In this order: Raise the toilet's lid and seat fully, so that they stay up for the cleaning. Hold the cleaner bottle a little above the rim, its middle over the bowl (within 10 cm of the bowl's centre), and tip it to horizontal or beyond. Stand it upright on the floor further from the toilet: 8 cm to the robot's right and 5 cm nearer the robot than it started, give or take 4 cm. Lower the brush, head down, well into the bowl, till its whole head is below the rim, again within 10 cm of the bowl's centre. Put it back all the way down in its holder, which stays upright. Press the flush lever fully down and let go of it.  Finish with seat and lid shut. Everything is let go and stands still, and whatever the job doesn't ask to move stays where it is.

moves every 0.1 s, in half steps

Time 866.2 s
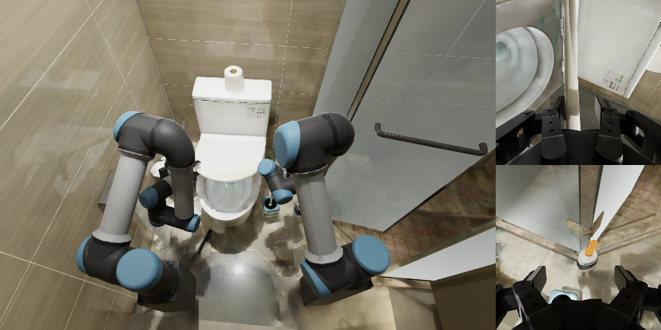C557 R562793412552583520536500407080 L448759415553537576496411546038

L500542474514500501500
L499542476514500501500
L499542476514500501500
L499544476516500501500
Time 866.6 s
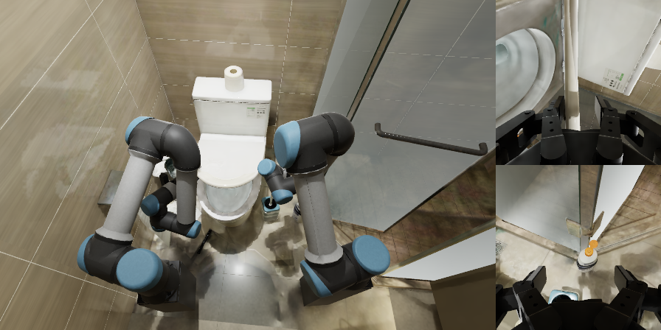C557 R562793412552583520536500407080 L448764413553533578496409541038

L499546476516500501500
L499548476516500501500
L499548478516500501500
L499548478516500501500
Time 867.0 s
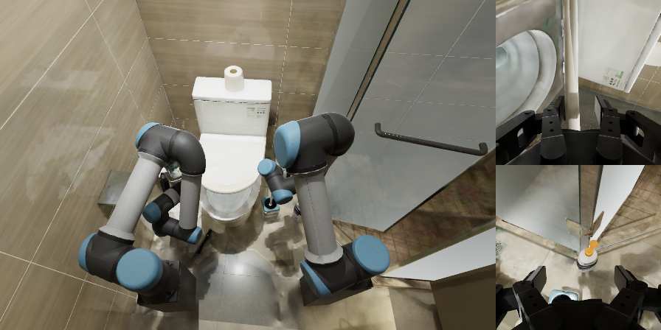C557 R562793412552583520536500407080 L447769410553528580496406535038

L499544480514500501500
L499544480514500501500
L499546480514500501500
L499548482514500501500
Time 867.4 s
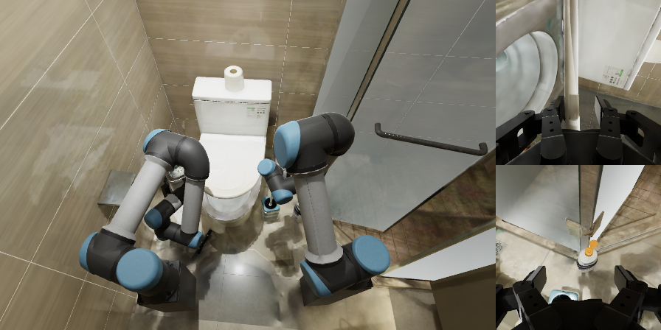C557 R562793412552583520536500407080 L447774408553523581497404529038

L499550482514498501500
L499550482514498501500
L499550482516498501500
L499550482516500501500
